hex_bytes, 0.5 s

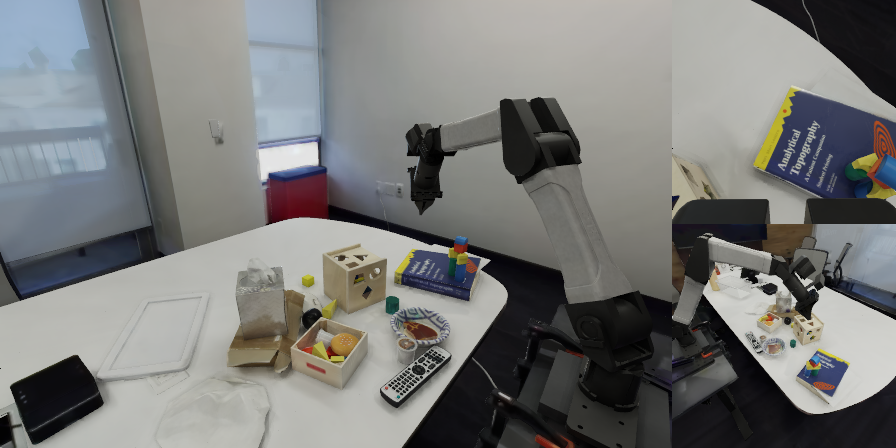R 230 319 921, 6 73 68, 100 0 -9, 0. Camera 602, -1 36 93, 100 2 0

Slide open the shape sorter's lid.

61454286E9C47C25F9FFF
